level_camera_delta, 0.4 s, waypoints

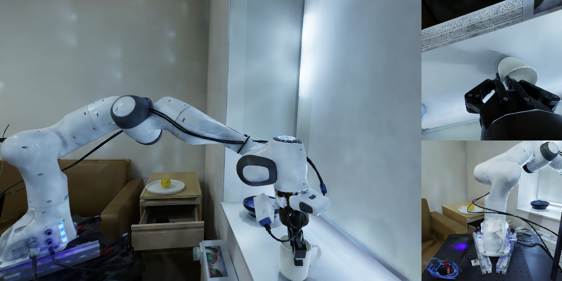R 245 401 538, 15 99 3, 18 -6 98, 16. Camera 719, 0 13 99, 100 0 0

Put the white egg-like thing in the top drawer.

R498432510500498500544
